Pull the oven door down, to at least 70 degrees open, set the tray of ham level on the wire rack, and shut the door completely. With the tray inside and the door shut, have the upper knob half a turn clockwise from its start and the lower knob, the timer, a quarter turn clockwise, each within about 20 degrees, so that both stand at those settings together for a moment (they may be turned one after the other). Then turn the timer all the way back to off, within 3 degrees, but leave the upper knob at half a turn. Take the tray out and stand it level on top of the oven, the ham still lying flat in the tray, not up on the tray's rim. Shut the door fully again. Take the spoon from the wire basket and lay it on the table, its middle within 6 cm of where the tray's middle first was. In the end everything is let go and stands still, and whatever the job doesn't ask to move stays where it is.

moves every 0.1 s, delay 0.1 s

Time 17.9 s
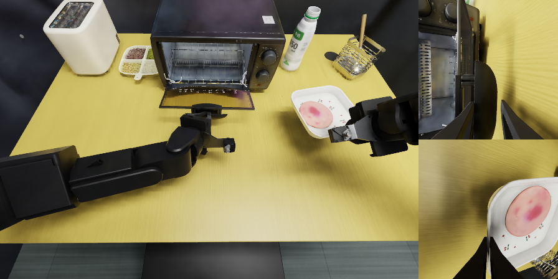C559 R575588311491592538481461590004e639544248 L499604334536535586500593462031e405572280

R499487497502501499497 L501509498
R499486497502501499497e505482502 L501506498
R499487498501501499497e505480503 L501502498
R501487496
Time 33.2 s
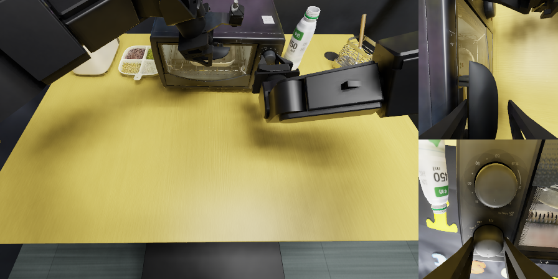C559 R539578366501499600400509501035e593529310 L499574360535590528498531405049e416534308

R501501499500500522504
R501501499500500544500
R502501499500501554500
R503500499500500554500
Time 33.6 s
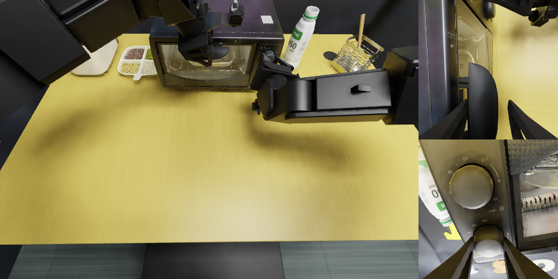C559 R539578366500498600405468500035e599535305 L499574360534590528498531405049e416534308

R503500499500500553500
R503500499500500553500e518542469
R502500499500500553500e511545469
R501499499500501554500
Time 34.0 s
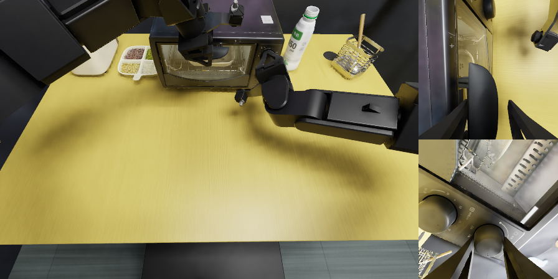C559 R539578366500498600455411499035e608549294 L499574360534590528498531405049e416534308

R500499499500501554500
R499498499501500554500
R498498500501500554500
R497497500501500554500
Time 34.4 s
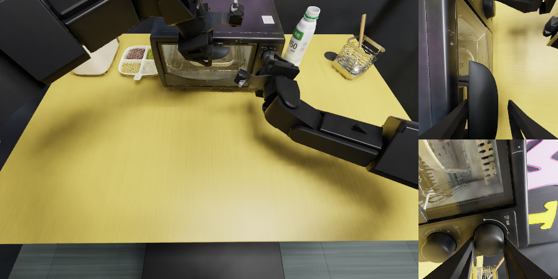C559 R540579366500500600532405500035e607565284 L499574360534590528498531405049e416534308

R497496500502501554500e476544475
R497495500502501553500e473543474
R497495500501501555500
R497495499501500554500
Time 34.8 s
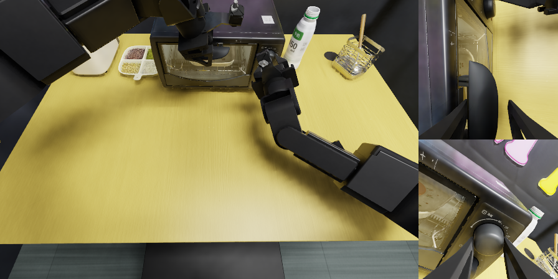C559 R540580366500499600589455500035e600580275 L499574360534590528498531405049e416534308

R499493500502501532500
R501492500502502509500
R500495499501500501517
R500494499501500501517
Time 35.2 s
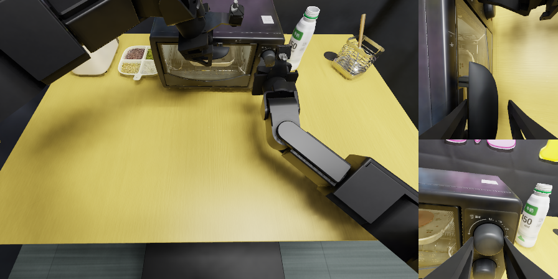C559 R539580366501500600600490499037e593587270 L499574360534590528498531405049e416534308

R499494499501500501512
R499494499
R498495499
R498497500
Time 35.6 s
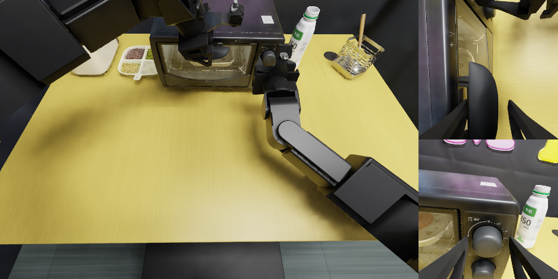C559 R539579366501499600600491499051e594587270 L499574360534590528498531405049e416534308

R498498500
R499499494500500492500
R499499487500500485500
R496503484499498482500
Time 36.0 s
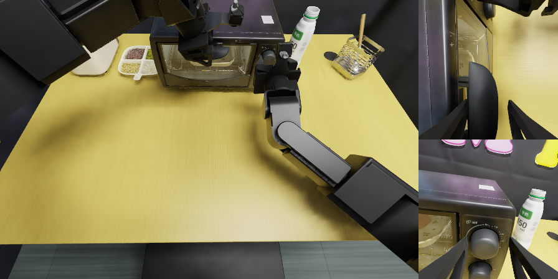C559 R539577365502498600599485497051e594587270 L499574360534590528498531405049e416534308

R501503485499499480500
R503503490500499480500e515490500
R501503493500499480500e513491501
R503508496499500480500
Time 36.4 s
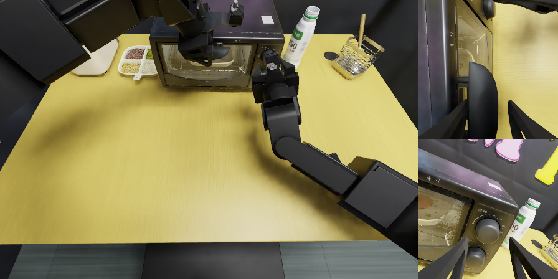C559 R539578359502497600592460497051e598584270 L499574360534590528498531405049e416534308

R502512498498499480500
R505511502499500479500
R507513503499501478500
R508516504498502478500
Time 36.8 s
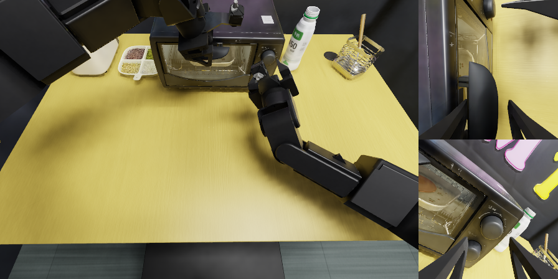C559 R537579357500497600579439498051e601581272 L499574360534590528498531405049e416534308

R508516503498501478500
R508515504499501478500
R510514503499502478500
R509515504498502479500
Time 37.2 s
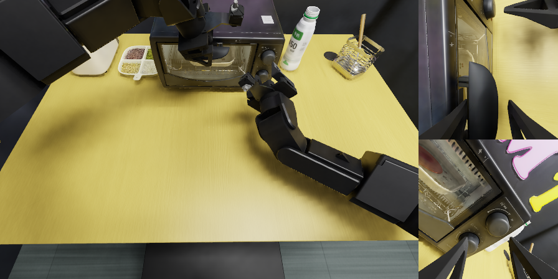C559 R537582357500497600560420498051e604578274 L499574360534590528498531405049e416534308

R508514503499501479500
R510514504499501478500e508492502
R511515503498502478500e508492501
R512514503499503479500
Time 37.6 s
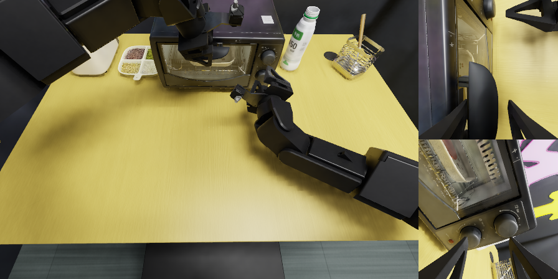C559 R536585357499498600536407498051e605576276 L499574360534590528498531405049e416534308

R511513503499502479500
R510514504499501478500
R510513503500501478500
R511514503499502479500
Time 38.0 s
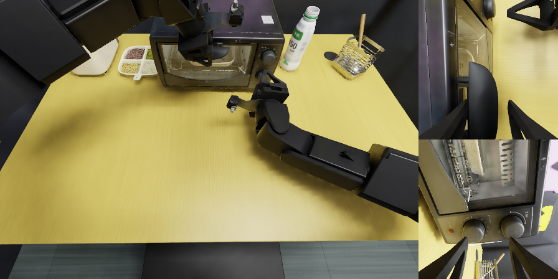C559 R536588357499498600510401498051e606573277 L499574360534590528498531405049e416534308

R511514503499502479500
R511509504499501486500
R511510504499502486500
R512512503499502481500
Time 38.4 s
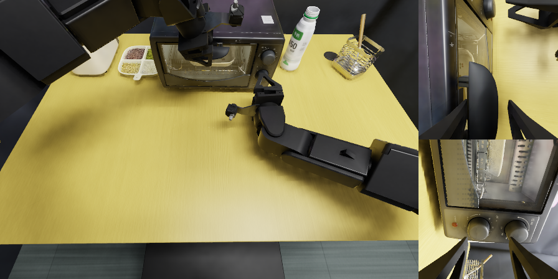C559 R536591357499498600489401498051e606571280 L499574360534590528498531405049e416534308

R509510502500501486500
R511506503500501494500
R512505504500502496500
R513506504499502496500
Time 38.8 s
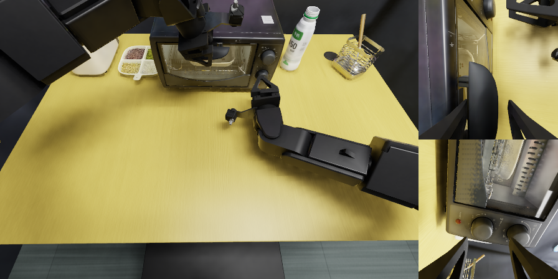C559 R536593357499498600478403498051e606569281 L499574360534590528498531405049e416534308

R512506504499502496500
R512505504500502497500
R509504503
R505504501
hold
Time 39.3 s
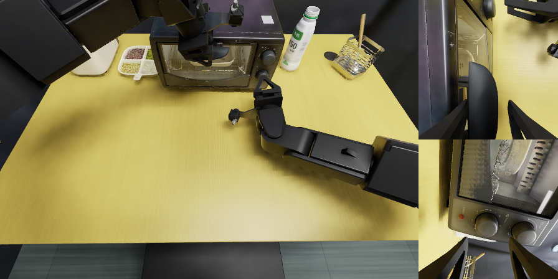C559 R538594357500499600475403499051e607568281 L499574360534590528498531405049e416534308

hold
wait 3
Re500488511
Re499480519
R499498502
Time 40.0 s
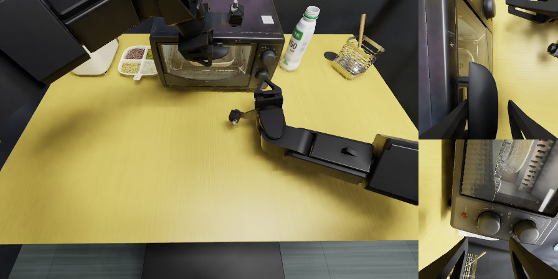C559 R539594357501499600475403499051e607567283 L499574360534590528498531405049e416534308

hold
R500502498
R500503497
R500503497
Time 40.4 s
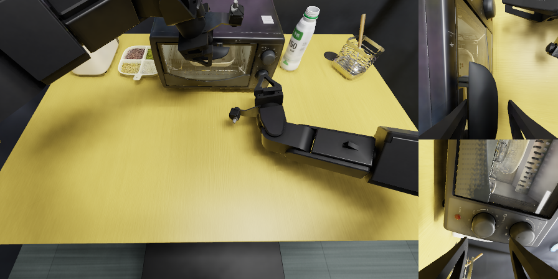C559 R539593358500497600474403498051e607564286 L499574360534590528498531405049e416534308

R499503498
R499502499
hold
hold
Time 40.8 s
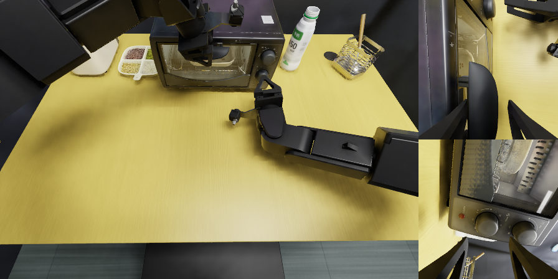C559 R539594358501498600474403499051e607564286 L499574360534590528498531405049e416534308

hold
R500499508
R501499514
R500497517
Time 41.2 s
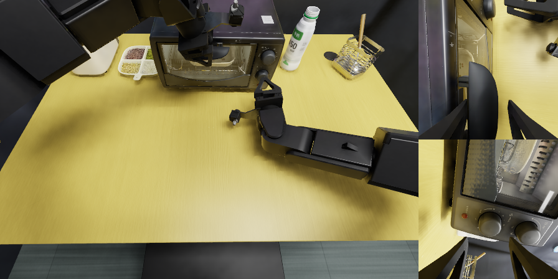C559 R540595358501500600474403500051e607564286 L499574360534590528498531405049e416534308

R498494515
R494494512
R492494511
R492492511
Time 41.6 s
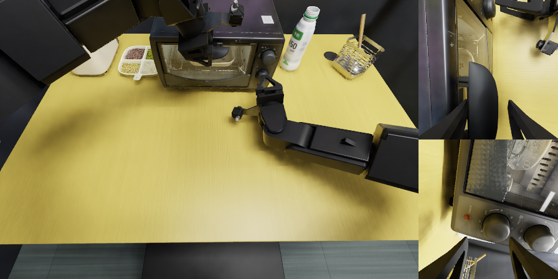C559 R541597362501500600473404500051e607563287 L499574360534590528498531405049e416534308

R493492512
R493491512
R494491512
R494491512502500501494
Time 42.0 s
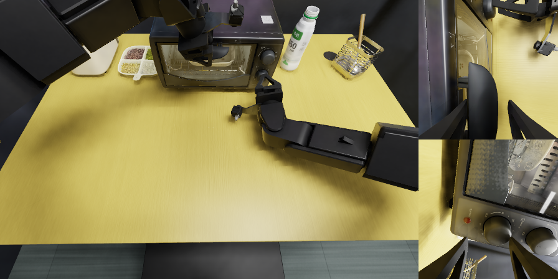C559 R541597363501500600474404500051e606563287 L499574360535590528498531405049e416534308

R495490511502500500494
R495490511502500500488
R496490510501500500488e495498506
R497491510501500499488
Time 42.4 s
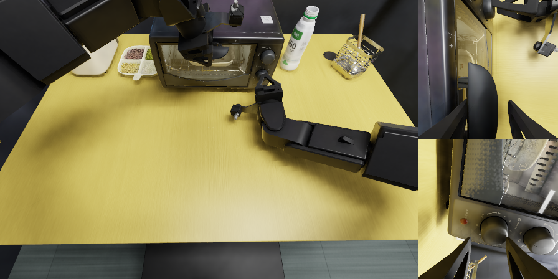C559 R540596364500499600476403499039e606563288 L499574360534590528498531405049e416534308

R497493509500501499492e495499505
R498494508500501499495
R498496507
R498497507
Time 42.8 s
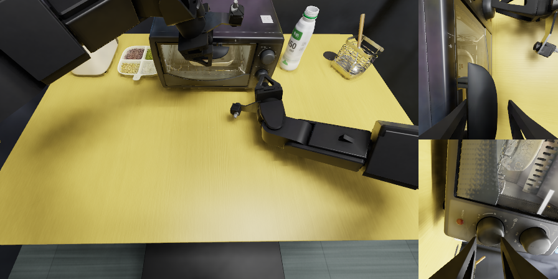C559 R540595364500499600475403499030e606563288 L499574360534590528498531405049e416534308

R498497507
R498497507
R498497508501500521500
R498497507501500542500
R500500500500500500500 B500500500
R500500500500500500500
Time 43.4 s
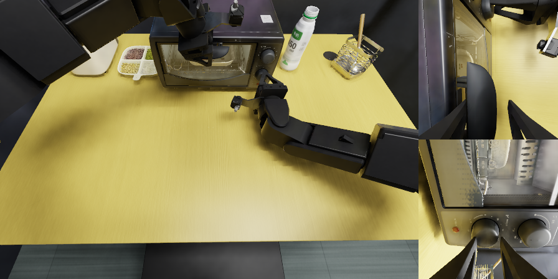C559 R540595364500500600495400500029e606564287 L499574360534590528498531405049e416534308

R494485502502495514500
R500485503503500509500
R499495499
R499495499e500497502
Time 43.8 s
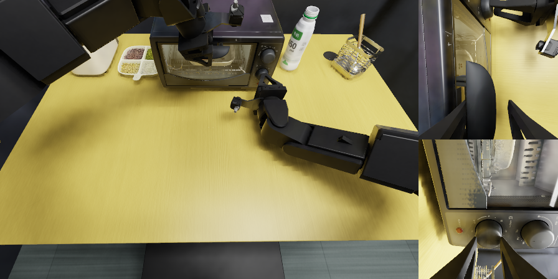C559 R539595364497500600500400500028e606565286 L499574360534590528498531405049e416534308

R499495499501500501517
R498497499500499500517e501502498
R498496500501499500511e501502497
R499494500
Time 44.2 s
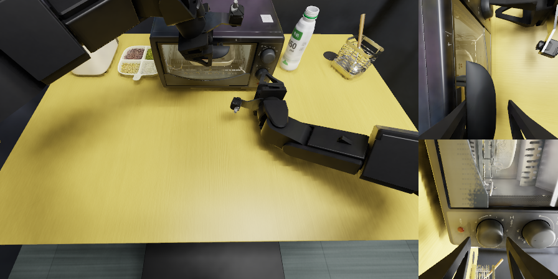C559 R539594365498500600500400500044e606565286 L499574360534590528498531405049e416534308

R498500497
R498501497
R498500498
R499500501500500499500
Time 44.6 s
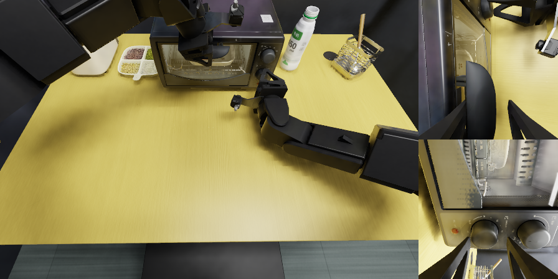C559 R539593365497499600501400499045e606565286 L499574360534590528498531405049e416534308

R500500504501501498500
R500500507501501498500
R499500509501502497500
R501500509501502497500
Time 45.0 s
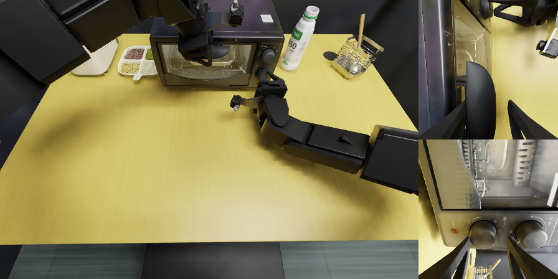C559 R539593365497498600500400498045e606565286 L499574360534590528498531405049e416534308

R500501508
R501501508
R501501508
R501501508
R501501508
R502501508
R502501507
R501501507
R502501507
R501501508
R502501508
R502501507
R502501504
R502501501
R501501500
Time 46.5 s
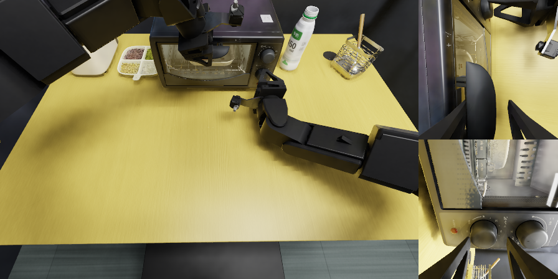C559 R539593365498498600499400498045e605565286 L499574360534590528498531405049e416534308

R501501498501501500505
R500500496501500500505
R500501497
R499502497
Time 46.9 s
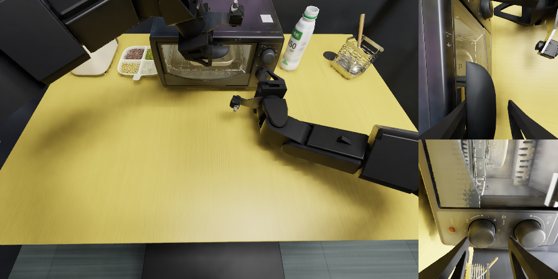C559 R539592364499497600498400497049e605565286 L499574360534590528498531405049e416534308

R499502498
R499502497
R499502498
R499502498
R499502498
R499501498
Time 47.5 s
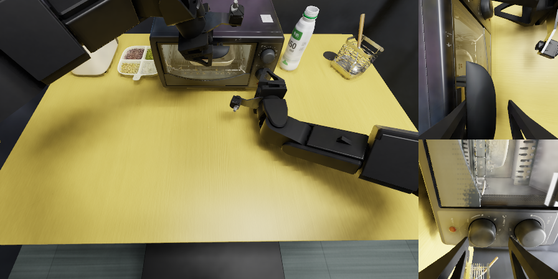C559 R539593364499497600498400497049e605565286 L499574360534590528498531405049e416534308

hold
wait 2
R499502502499499499500
R499504504
R501504505499499499500
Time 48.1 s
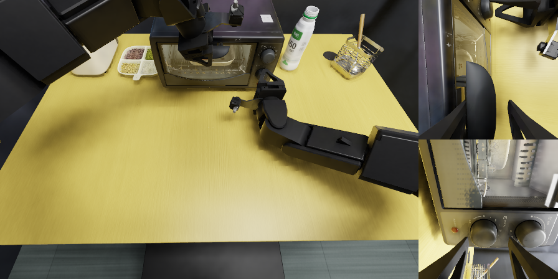C559 R539593364498497600498400497049e605565286 L499574360534590528498531405049e416534308

R502503508
R504502511
R505501513
R504500511
